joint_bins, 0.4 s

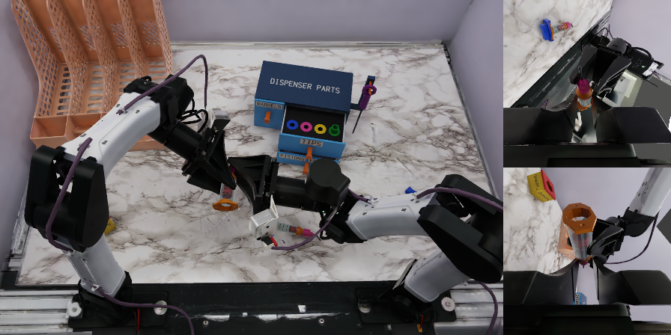R joints 50 88 28 60 -30 -80, 230 55 191, 17 99 1, 17 -4 99, 32. L joints -22 99 78 -73 62 -13, 198 71 196, -34 -80 -49, 9 -55 83, 28. Camera -178 32 917, 50 -1 -87, -2 -100 1

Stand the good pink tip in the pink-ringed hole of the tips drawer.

127 128 129 127 126 128 37 128 128 128 128 128 128 0
